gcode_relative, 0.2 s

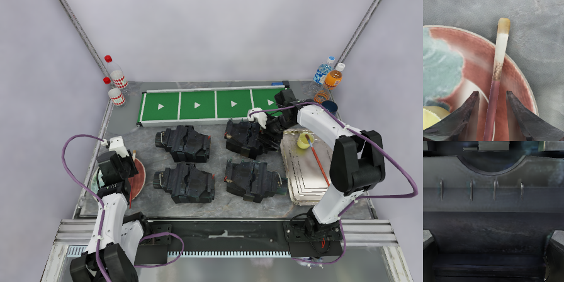R 341 -174 77, 12 49 -86, 96 -28 -3, 83. L 255 381 68, 78 21 -59, 25 -97 0, 22. Camera -104 34 853, 50 2 -87, -2 -100 -3

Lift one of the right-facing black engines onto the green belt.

T1 G91 G1 X1.0 Y0.0 Z-0.9 A0.0 B-0.2 C0.0 S84.2
T2 G91 G1 X0.0 Y0.0 Z0.0 A0.0 B0.0 C0.0 S21.6
